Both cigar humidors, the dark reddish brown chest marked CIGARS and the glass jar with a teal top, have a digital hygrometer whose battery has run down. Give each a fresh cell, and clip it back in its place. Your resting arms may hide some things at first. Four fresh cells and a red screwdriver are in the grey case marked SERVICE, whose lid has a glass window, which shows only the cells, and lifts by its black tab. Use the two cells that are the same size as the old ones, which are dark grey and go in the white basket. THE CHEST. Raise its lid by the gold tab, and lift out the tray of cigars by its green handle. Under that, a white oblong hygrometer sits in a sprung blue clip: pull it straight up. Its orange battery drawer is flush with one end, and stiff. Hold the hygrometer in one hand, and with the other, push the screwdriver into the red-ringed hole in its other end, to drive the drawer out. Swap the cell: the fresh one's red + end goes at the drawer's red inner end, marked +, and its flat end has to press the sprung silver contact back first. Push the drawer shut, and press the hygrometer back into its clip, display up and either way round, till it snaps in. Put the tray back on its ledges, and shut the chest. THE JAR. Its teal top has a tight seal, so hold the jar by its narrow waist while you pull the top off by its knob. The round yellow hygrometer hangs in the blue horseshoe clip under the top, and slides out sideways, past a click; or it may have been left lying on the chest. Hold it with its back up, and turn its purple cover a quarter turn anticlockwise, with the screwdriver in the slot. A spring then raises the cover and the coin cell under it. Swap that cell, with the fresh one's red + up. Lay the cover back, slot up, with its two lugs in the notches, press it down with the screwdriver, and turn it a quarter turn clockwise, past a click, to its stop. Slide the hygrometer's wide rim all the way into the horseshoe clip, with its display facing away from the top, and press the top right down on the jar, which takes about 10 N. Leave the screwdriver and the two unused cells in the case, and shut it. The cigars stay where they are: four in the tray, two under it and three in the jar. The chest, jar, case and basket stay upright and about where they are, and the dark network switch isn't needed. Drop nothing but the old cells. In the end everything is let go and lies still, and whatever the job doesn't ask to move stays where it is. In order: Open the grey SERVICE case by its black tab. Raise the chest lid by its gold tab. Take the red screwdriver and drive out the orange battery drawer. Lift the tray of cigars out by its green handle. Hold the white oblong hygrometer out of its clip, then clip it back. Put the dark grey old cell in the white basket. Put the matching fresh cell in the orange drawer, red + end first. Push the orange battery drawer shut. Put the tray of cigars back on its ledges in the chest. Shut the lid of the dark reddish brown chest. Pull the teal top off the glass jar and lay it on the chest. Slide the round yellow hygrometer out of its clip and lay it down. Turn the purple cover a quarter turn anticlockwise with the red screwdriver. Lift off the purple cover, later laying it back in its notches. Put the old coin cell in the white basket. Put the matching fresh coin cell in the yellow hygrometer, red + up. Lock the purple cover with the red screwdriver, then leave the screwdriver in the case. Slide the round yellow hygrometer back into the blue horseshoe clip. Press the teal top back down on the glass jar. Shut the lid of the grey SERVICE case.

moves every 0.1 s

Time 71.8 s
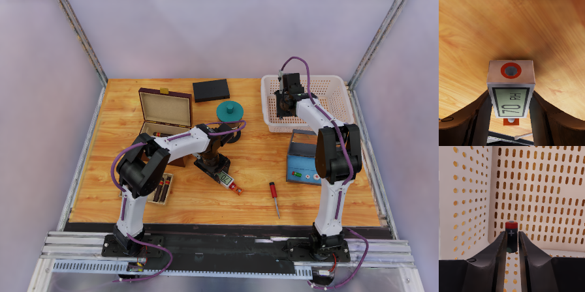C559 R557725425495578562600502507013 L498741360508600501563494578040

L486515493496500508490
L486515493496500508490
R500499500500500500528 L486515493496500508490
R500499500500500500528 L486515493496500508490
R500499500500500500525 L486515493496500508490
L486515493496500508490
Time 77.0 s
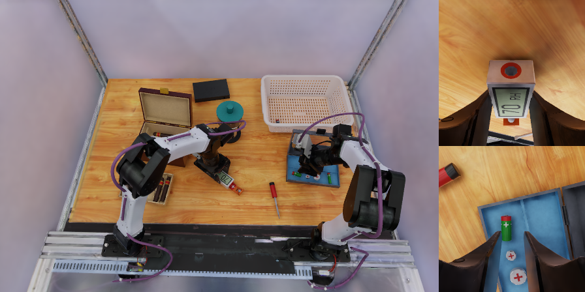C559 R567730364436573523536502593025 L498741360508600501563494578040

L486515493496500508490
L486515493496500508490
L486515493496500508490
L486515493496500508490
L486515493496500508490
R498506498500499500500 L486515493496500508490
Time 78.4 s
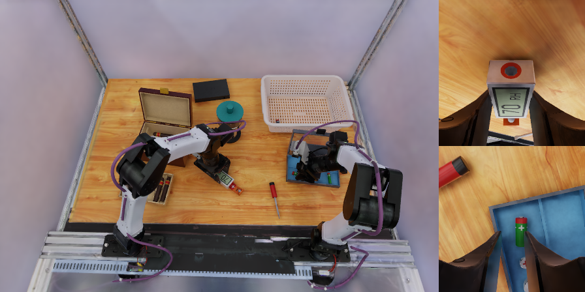C559 R566736360435574519535506594025 L498741360508600501563494578040

R500510509503499499500 L486515493496500508490
R499508507503499499500 L486515493496500508490
R499506505 L486515493496500508490
R499504504 L486515493496500508490
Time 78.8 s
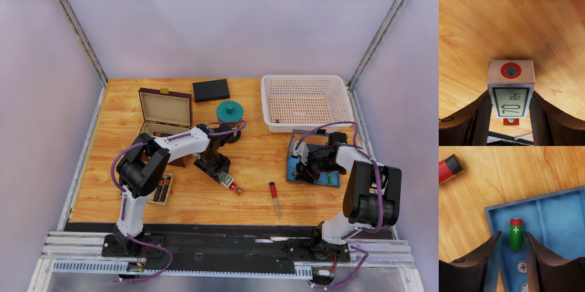C559 R566738361435573520535505594025 L498741360508600501563494578040

R499502505 L486515493496500508490
R499501505 L486515493496500508490
R499502505 L486515493496500508490
R499502504 L486515493496500508490
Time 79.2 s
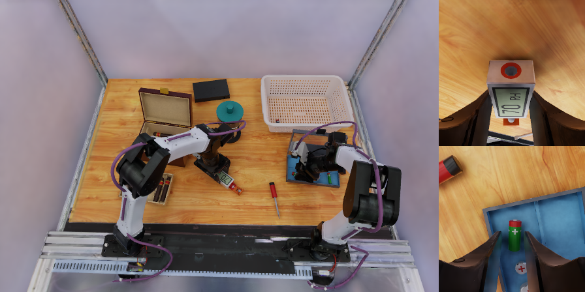C559 R565738361435573520534504594025 L498741360508600501563494578040

R500501503 L486515493496500508490
R501500502 L486515493496500508490
L486515493496500508490
L486514493496500508490
L486515493496500508490
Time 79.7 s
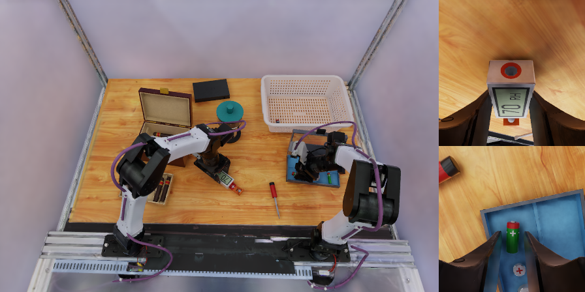C559 R565738362435573521534503594025 L498741360508600501563494578040

R501500500500500500475 L486515493496500508490
R501500500500500500475 L486515493496500508490
R501500500500500500484 L486515493496500508490
R501500500500500500488 L486515493496500508490
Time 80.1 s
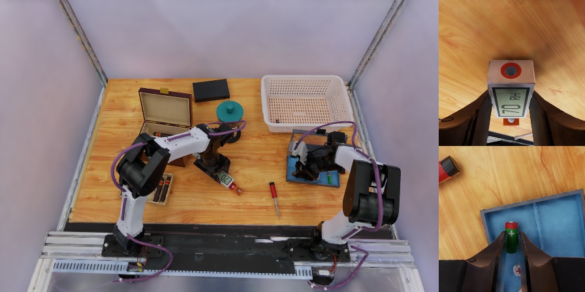C559 R565738362435573521534503594013 L498741360508600501563494578040

R501500500500500500488 L486515493496500508490
R501500500500500500488 L486515493496500508490
R501492500 L486515493496500508490
R501485500 L486515493496500508490
R500478501 L486515493496500508490
R501470503 L486515493496500508490
R485458499504504504490 L486515493496500508490
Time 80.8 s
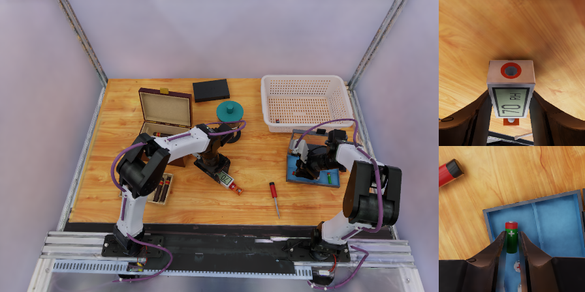C559 R565735362435573520534505594013 L498741360508600501563494578040

R469449493507508508490 L486515493496500508490
R456452487507510510490 L486515493496500508490
R450462483505510512490 L486515493496500508490
R452473487503510512490 L486515493496500508490
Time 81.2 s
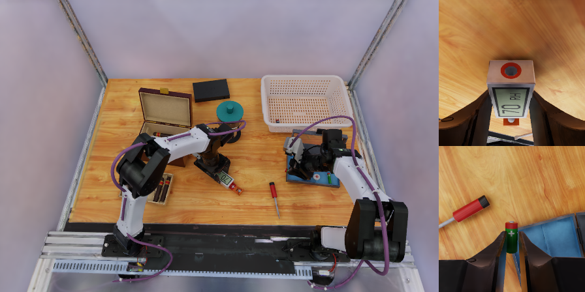C559 R554722357432568529539499592013 L498741360508600501563494578040

R468484495501509510490 L486515493496500508490
R469486498502509509490 L486515493496500508490
R468487499504510508490 L486515493496500508490
R460487496505510507490 L486515493496500508490
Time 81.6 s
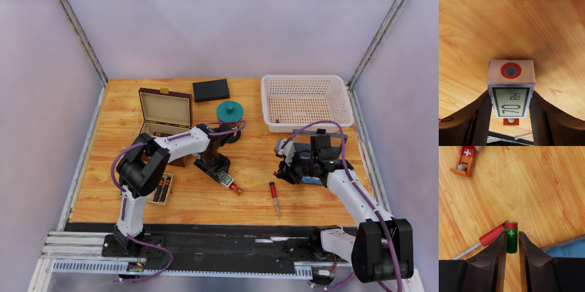C559 R544720354429563531543504590013 L498741360508600501563494578040

R470487500506509506490 L486515493496500508490
R471487506507512506490 L486515493496500508490
R469490508507513506490 L486515493496500508490
R460492503507513507490 L486515493496500508490
